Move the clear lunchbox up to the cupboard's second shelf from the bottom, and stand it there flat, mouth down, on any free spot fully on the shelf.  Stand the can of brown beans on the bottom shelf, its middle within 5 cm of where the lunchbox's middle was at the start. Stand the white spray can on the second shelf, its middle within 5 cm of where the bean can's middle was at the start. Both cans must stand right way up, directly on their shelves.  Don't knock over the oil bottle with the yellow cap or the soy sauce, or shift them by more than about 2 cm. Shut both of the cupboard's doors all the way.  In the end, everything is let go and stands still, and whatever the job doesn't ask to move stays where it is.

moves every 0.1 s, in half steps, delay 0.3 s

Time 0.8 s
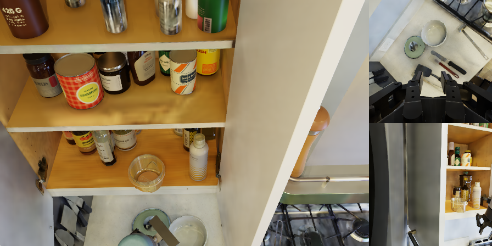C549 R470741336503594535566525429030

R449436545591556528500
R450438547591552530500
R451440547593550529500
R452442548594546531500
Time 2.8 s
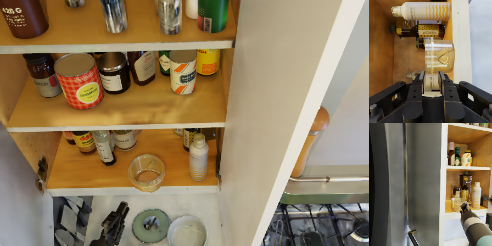C549 R451715358534500594500600500022

R512500518
R524500533
R538500555
R548500571500498500500
R547500575
R542500574
R534500564
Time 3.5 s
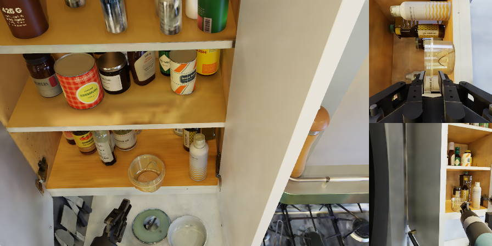C549 R453716361534500594500600500022

R525500552
R518500543
R515500538
R510500526
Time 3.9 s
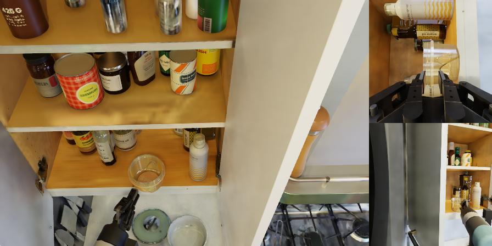C549 R457716370533500594500600500022

R509500519
R505500511
R504500507
R503500505
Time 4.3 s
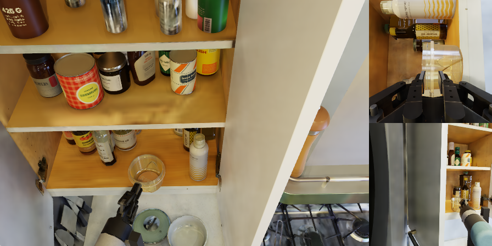C549 R459716374533500594500600500022

R503500503
hold
hold
hold
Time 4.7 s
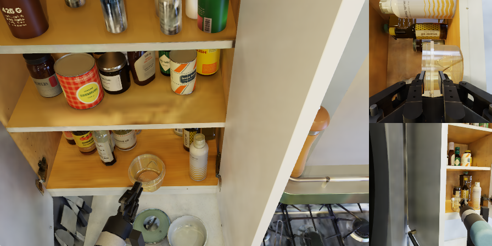C549 R459716375533500594500600500022

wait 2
R500498498500500502478
R500498498500500500478
R500498498500500500478
hold
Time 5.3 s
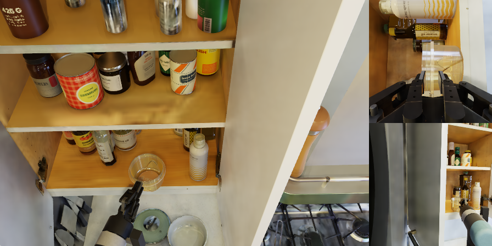C549 R460716375533500594500600500022

R497484486500500498493
R494470475499500494493
R489464439493500481493
R484460407488500468493
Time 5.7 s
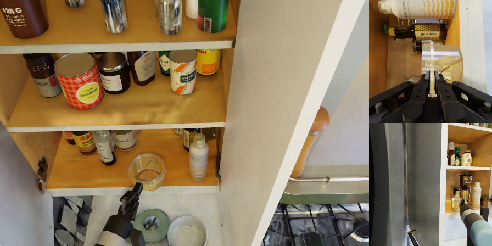C549 R460716375533500594500600500007

R481454377481500447493
R478448357475500428493
R481438367469498413494
R484430382466498401494
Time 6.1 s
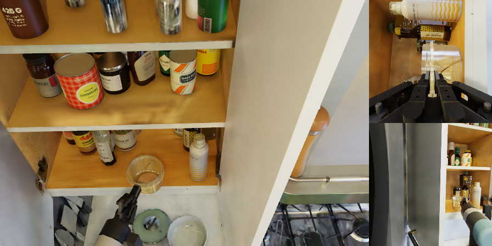C549 R459712369533500594507600498007

R489426410465498395494
R492422432464496391494
R495418454464496391494
R497416470463496389494
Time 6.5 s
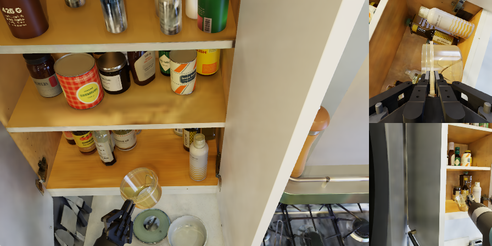C549 R456704354533500594539591487007

R500412482463496389494
R500412490463496389494
R501412494465496389494
R501410498465496389494
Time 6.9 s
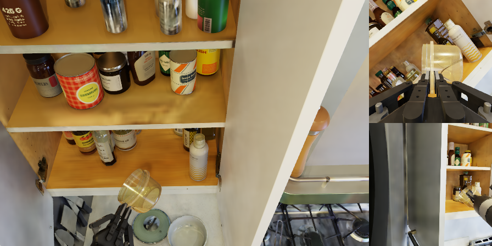C549 R455695347531500595575562475007

R502410500465496389494
R502410501467496389494
R502410501467496389494
R502410501467496389494
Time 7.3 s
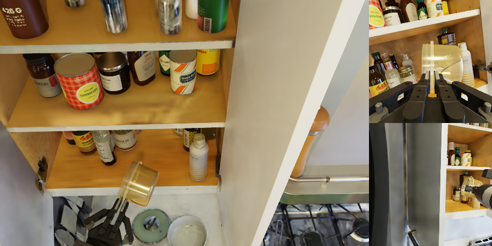C549 R455684347530500595594517471007

R502410501467496389494
R502410501469496388494
R502412501469496388494
R502412501469496388494
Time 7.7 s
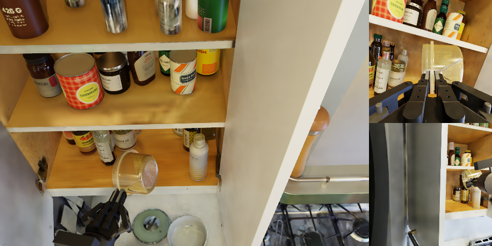C549 R456673347528500596591469473007

R502412501469496388494
R502410501469498388494
R502412501472498390494
R502414501473496393494
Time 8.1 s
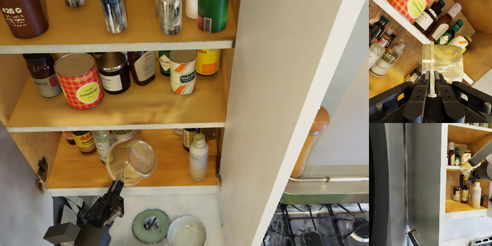C549 R456663347526500596567428482007

R502428501476496409494
R502440501479498423494
R502458501487498447494
R502474501492500467494
